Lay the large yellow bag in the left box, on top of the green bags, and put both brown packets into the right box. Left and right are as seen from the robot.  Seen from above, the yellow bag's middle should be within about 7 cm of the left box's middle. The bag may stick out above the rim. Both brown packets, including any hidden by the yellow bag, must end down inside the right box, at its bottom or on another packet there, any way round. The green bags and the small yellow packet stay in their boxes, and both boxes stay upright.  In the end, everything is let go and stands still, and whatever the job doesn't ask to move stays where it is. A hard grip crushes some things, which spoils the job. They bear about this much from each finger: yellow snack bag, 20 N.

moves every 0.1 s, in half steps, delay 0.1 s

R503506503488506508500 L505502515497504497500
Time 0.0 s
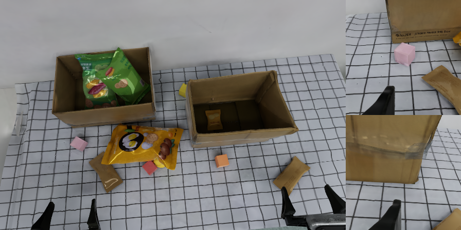C569 R591653260499537593599485507101 L438656246490539592599506508101

R507514504474512514500 L509502529493506493500
R509516505466518520500 L512500540494506489500
R510516506463520523500 L515496546496504486500
R510518506462522522500 L516492549500502482500
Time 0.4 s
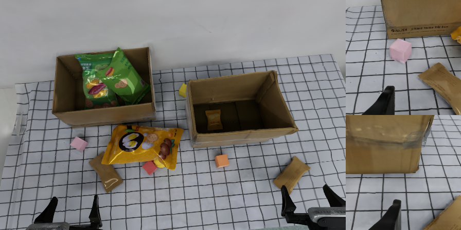C569 R591656260501548587600493503101 L439658250493544590600503506101

R510520506460524524500 L517490550501500477500
R512520508462526522500 L517488550501498469500
R510520506463526523500 L519488551499492465500
R507514504475520516500 L515490537500494473500
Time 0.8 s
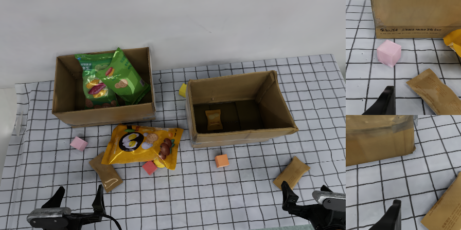C569 R593659261503566575600505491101 L441659256498547588599492506101

R504506501486512509500 L508490524500496484500
R503502500495506503500 L503492511502498491500
L502494507
L502494507
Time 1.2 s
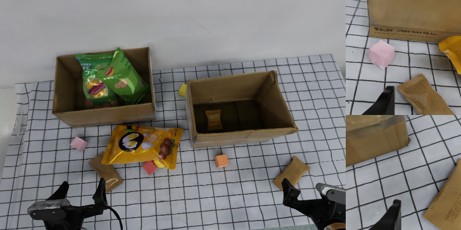C569 R593660261504572570598510483101 L442658259500547588598484509101

L502494507
L503494505
L502494504
hold
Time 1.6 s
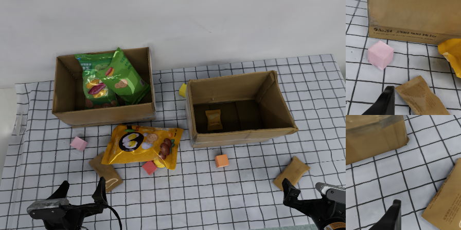C569 R594660261505572569598509483101 L443658260500547588598482510101

hold
hold
hold
R501504501486506506500 L502502507500500497500
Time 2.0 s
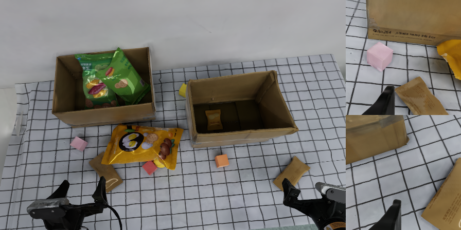C569 R594660261505572569598509483101 L443657260500546589598482509101

R503508503474514511500 L504502514501500493500
R504510504467520516500 L506500521502500486500
R503512503466524518500 L507498522503500481500
R506514502466528518500 L508498524500502476500
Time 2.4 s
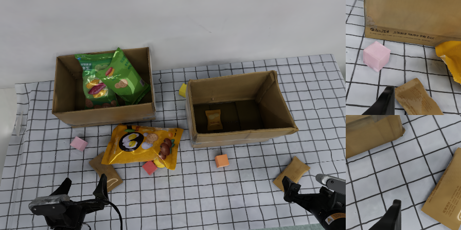C569 R594661262505581558597510477101 L444658262502547589597478510101

R506514502466530518500 L507500522498502472500
R506514502464530516500 L510502522492504466500
R506514502464530516500 L511504521487506464500
R507516504464532516500 L511504521479508463500
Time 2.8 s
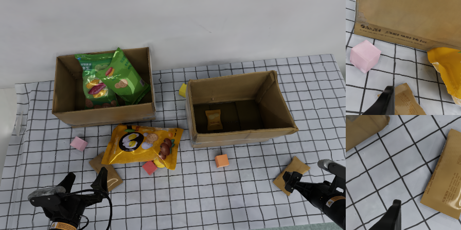C569 R595663263506590542592512463101 L444658266507546588594466510101

R509518502465532515500 L512506519477508463500
R509522502465534515500 L509506516470510465500
R509524505465534515500 L508508515467512468500
R512530508464532513500 L503506508476508479500
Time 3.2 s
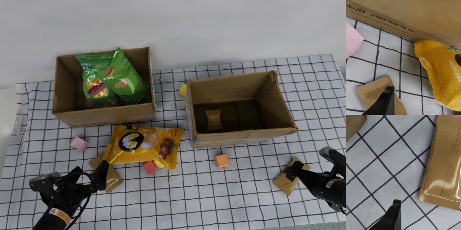C569 R597666265504598520583508444101 L447658270524554580584447511101

R513536512462530512500 L500506500485504490500
R513544512474520509500 L496506496494498498500
R512542511488514505500 L494502498
R510538509497508503500 L493502499
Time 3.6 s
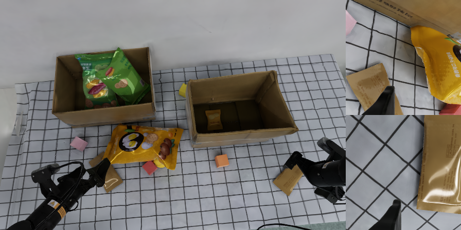C569 R600672267501600501574500433101 L448659271531559574580442513101

R509532511 L492502501
R507528507 L492502501
R506526502 L494502500
R504522501 L494502500
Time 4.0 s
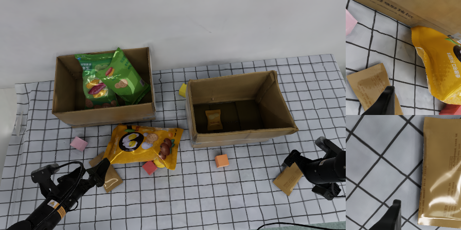C569 R601677269501600501573500432101 L448659271531559574580442513101

R504522501 L496500499
R504522501
R503520500
R501514499
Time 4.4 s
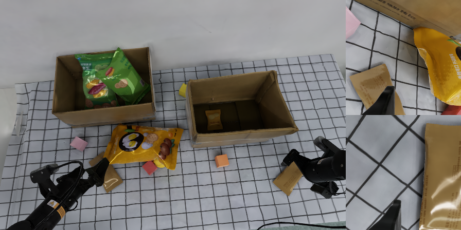C569 R602680270501600501573500431101 L447659271530560574580442514101

R500508497
R500506494
R500504494
R500504494
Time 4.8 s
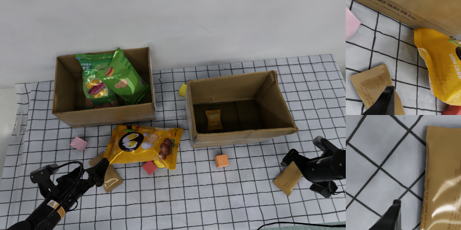C569 R602681271501600501573500432101 L447659271530560574580442514101

R500504494
R498504496
hold
hold
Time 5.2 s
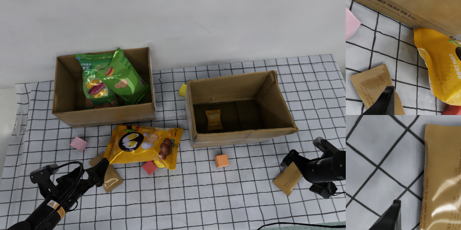C569 R602681270500600501572500431101 L447659271530560574580442514101

hold
hold
R497524503 L496510504496496486460
R495548506 L491520510490494472460
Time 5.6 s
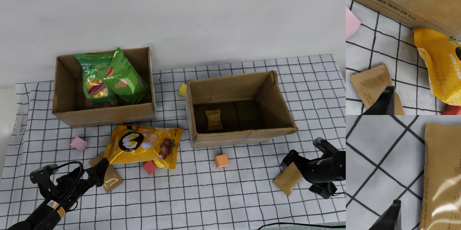C569 R602682270500600501572501431101 L446659271530560575580442515094

R492554506 L491524513489490461460
R492548506 L495522514490488457476
R495526506 L495514517495482458488
R496512504 L497512519496480459500
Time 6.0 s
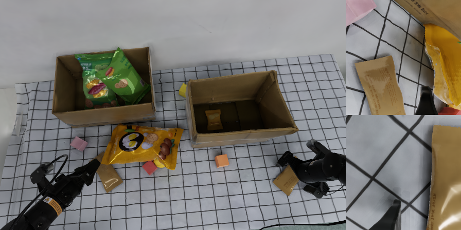C569 R602689271500600500572501431101 L444663272535559573566429525045

R496504502 L497514519499478459500
R496504502 L500516516499476459500
R495504503500500500460 L500516516499474462500
R495504503500500500460 L500514516499474462500
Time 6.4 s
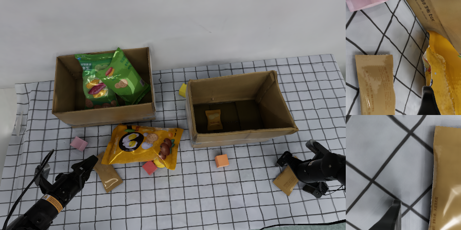C569 R602690271500600501572500431095 L443666274536553577545418535043

R495504503500500500460 L504518525498472463500
R496498502500500500473 L512522532498472466500
R496498502500500500486 L523520537500482479500
R496498502500500500492 L530516535502492489500
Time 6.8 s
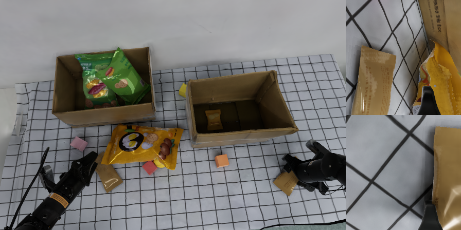C569 R602690271500600501572500431051 L443670278532549581523413544043

R496498502500500500492 L533510532504500496500
R496498502500500500492 L529506528
R496498502 L524502527
R496498502 L517498523506502500500
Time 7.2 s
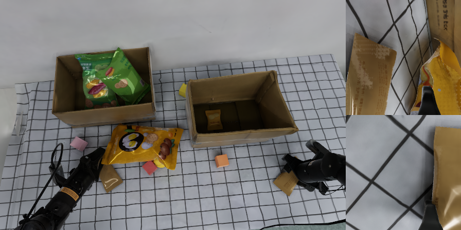C569 R602690271500600501572500431051 L448673281532549581519413545043

R496498502 L517498520506502500500
L517498520507502501500
L518498522506504502500
L518496522506504502500
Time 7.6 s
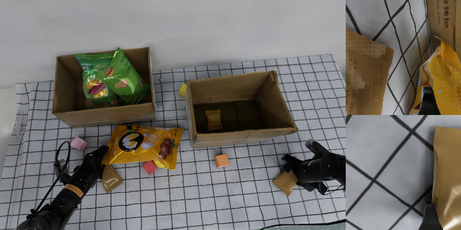C569 R602690271500600501572500431051 L450674283532549581519413545043

L515494519506502502500
L509498514
L505500510
L503500508
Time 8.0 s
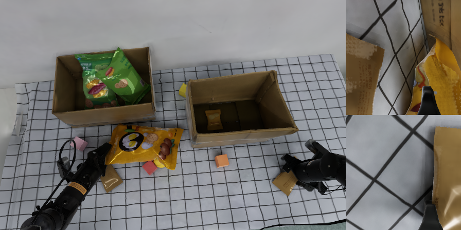C569 R601690271500600501572500431051 L451673285531548582520412543043

L505500507
L506500508
L505498507
L503496505
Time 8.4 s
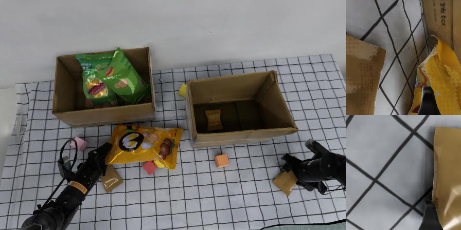C569 R601690271500600501572501431051 L452674285531548582521412543043

L503496503
L501496501
hold
hold
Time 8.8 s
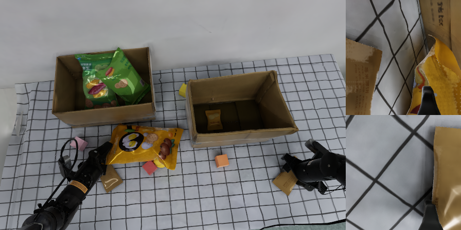C569 R601690271500600501572501431051 L452673286532547582521412542043

hold
R504478496497500500465 L500500500501500499463
R508458494494502500490 L500500500501500499463
R505432491497500500490 L500500500500500500478
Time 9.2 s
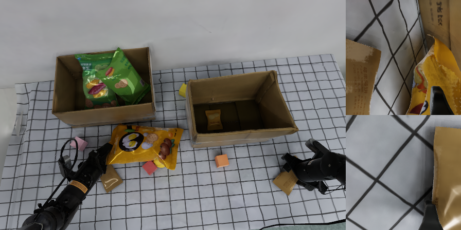C569 R601688271500600501572501431050 L452673286532547582521412542019

R505418488501498499490
R503418487
R497418492508492497490
R491418495512486495490
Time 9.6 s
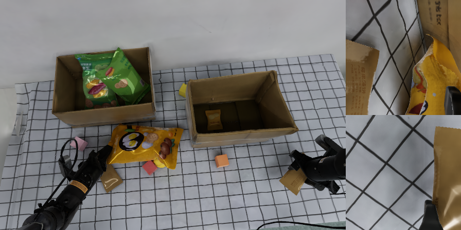C569 R601676271500600503572502431050 L452673286532546583520411542005

R489422498514482494490
R480414504516474491490 L500482494496500496500
R473406506519468490490 L499462489494500492500
R468402512523464489490 L504428480499500499500
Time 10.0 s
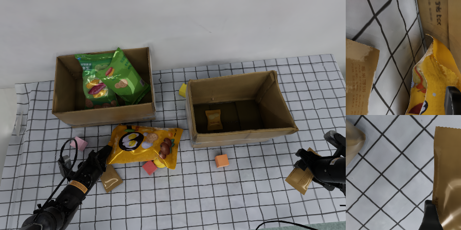C569 R598662272502599513578506438050 L452672285532547582520412543005

R465404515523464489490 L506400476508500509500
R461408519523464489490 L502386470518494522500
R459412522523464489490 L504382466524490527500
R456414528523464489490 L497376468527482521500
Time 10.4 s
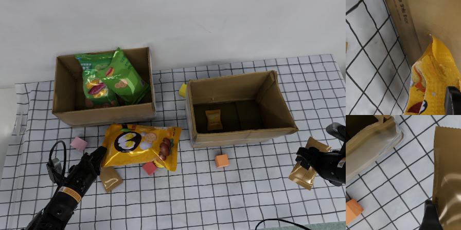C569 R591646275502596527589510455050 L452657282527545585526412539005

R454416534523462489490 L487372470526474510500
R449418543523462489490 L466372496525470498500
R443420549523462489490 L452372521525470493500
R461448535516474491490 L464410522518480495500
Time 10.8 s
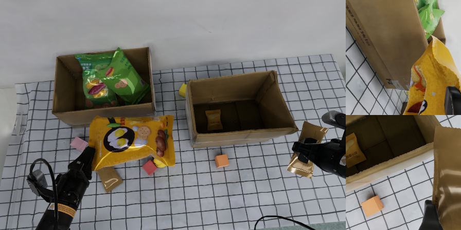C569 R582632281499591541596511476050 L449638279512535593530409530005

R483480519507486493490 L484448512511490497500
R499500507500494494490 L495478503505496497500
R503506505497498495490 L497486500
R506504505 L501484501
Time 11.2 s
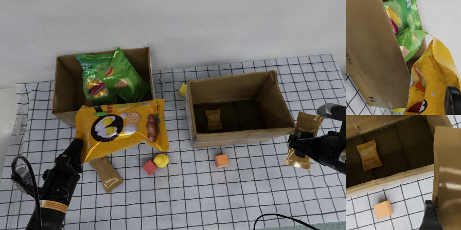C569 R578626284497589546598511485050 L445631281506531595526408528005

R506506505 L501484501
R504504504 L501486501
L501490501
L501494501
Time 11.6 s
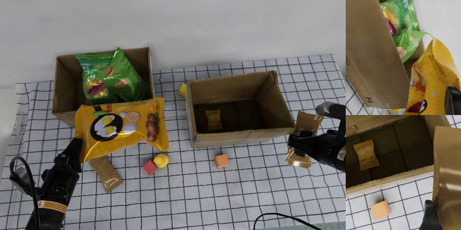C569 R579627285499589545598509485050 L445630281506529595526407527005

L501496501
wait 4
R487510518501494499490 L483484519503496503500
R472520537500488497490 L465468539507492504500
R458526556500482494490 L454468555507492507500
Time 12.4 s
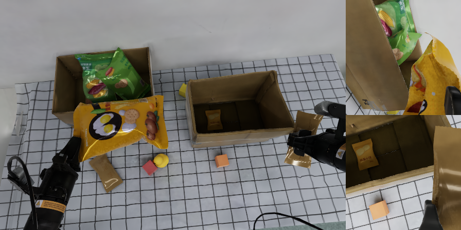C569 R578628286499590544599508486050 L444627282505527596526407525005

R449524570502478494490 L453478562505494507500
R445522574502478494490 L454488564503496505500
R459512555503484497490 L467498546
R458504554504484496490 L467500546500500503500
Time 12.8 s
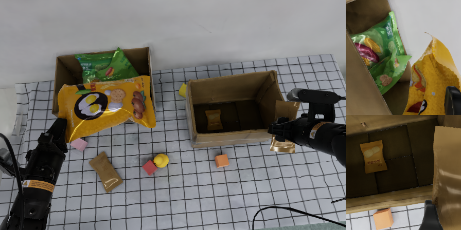C569 R571633296498591541600504497050 L436622292500523597528407522005

R453498560507484495490 L464504553500500503500
R443496570507480495490 L456506565500500503500
R458496554505486497490 L467508549
R461508553500488494490 L466516550500504503500
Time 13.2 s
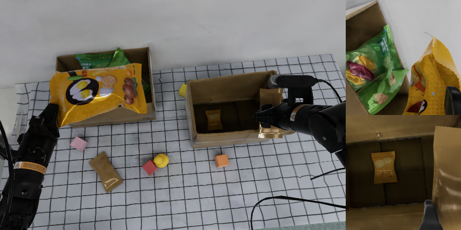C569 R564634305497591542600501506050 L430621300500522598529407521005

R461520559495488493490 L462526558500506500500
R460528561491488492490 L459530565500508500500
R473552543484492491490 L468546554497508497500
R486570525480498493490 L478562542494506498500
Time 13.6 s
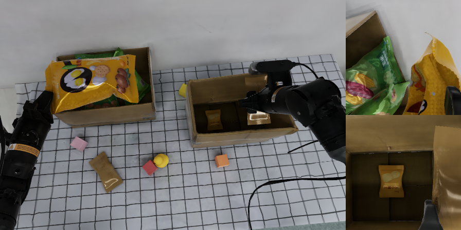C569 R558637314498592540599497512050 L425623308502521598530406519005

R492582515477500493490 L485574535493506496500
R496558507483500495490 L489556525494504498500
R496558502489500498490 L491542513
R496564499491502498490 L496534507497500497500
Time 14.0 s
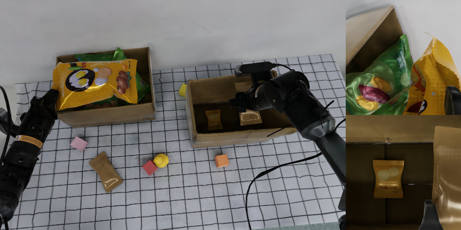C569 R556650318503596528599493514050 L422633314507524597529407521005

R496578499491502498490 L498538506496500499500
R496564499493502499490 L497536503
R497566500497502497490 L497528500
R499566501501502496490 L500522497
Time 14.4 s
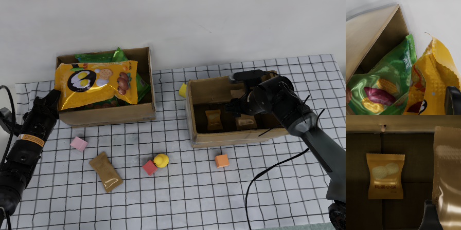C569 R556661317505597523599492515050 L422636316507524597529407521005

R499570501504502493490 L500520497
R497564500502502494490 L500520497
R496540502 L500520497
R496530502505502497490 L500518497
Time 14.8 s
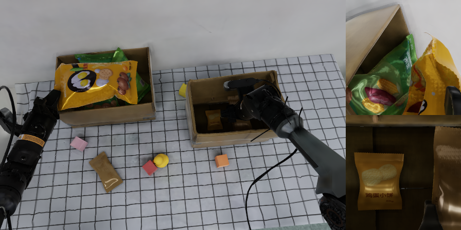C569 R557672317509597522598487515050 L422636316507524597529407521005

R497528503505502497490 L500514497
R497530500505500497490 L499512499
R499528499505500497490 L499512499
R499522499 L499510499
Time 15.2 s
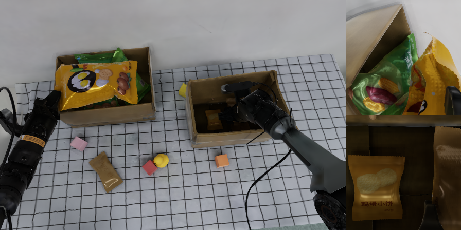C569 R557676317512596524598485514050 L422637316507524597528406521005

R497520500504502498490 L499508499
R497518500504502498490 L499508499
R496520499503500497490 L499506499
R497516497 L500506497
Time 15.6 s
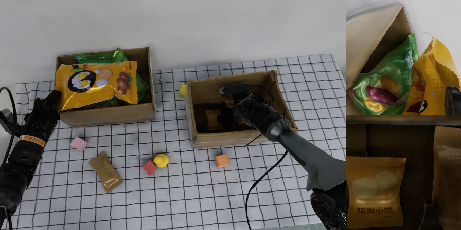C569 R557679318514596526597482514050 L422637316507524597528406522005

R497510497 L500506497
R499506499 L500506500
R499504499 L500504500
R497504497
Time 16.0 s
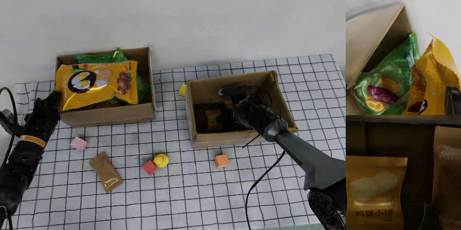C569 R557681318515595526597481515050 L422638315507525597528406522005

hold
hold
hold
hold
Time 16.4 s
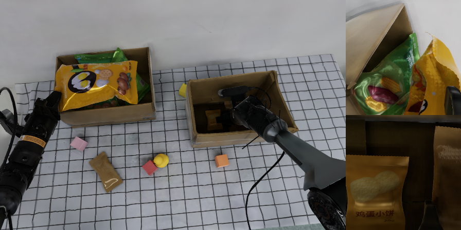C569 R557681317514595526597481514050 L422638315507525597528407522005

hold
hold
R500496500503500500518 L500500500500500500538
R500496500503500500518 L499500499500500500538
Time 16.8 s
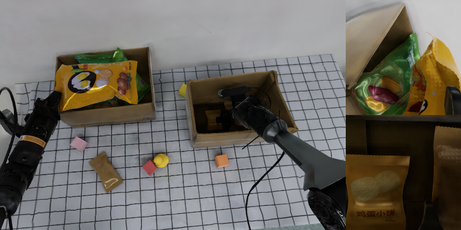C569 R557682317514595526597482514051 L422638315507526596528407523011

R500496500501500501516 L500494500503502500524
R500494503 L503484503506502500505
R500494503 L503482503506502500500
R499496501 L503482503
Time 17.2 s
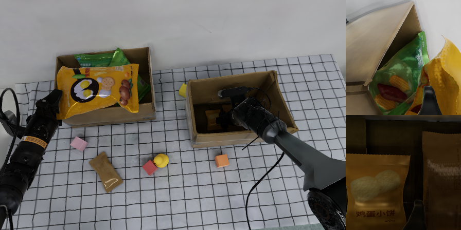C569 R557682317514595527597481514067 L422640315507528596529408525042

L503484503
R500472500496502504500 L501486501
R501446499492504509500 L500488503
R501422499492502512500 L488486495
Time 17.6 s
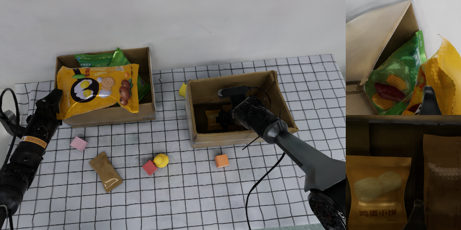C569 R556680318513595527597483515067 L422640315507527596528407524042

R505412494494502513500 L479484487
R505410494494500513500 L472484480
R505436494495500509500 L479488484
R504436496498500506500 L472484475503500503500
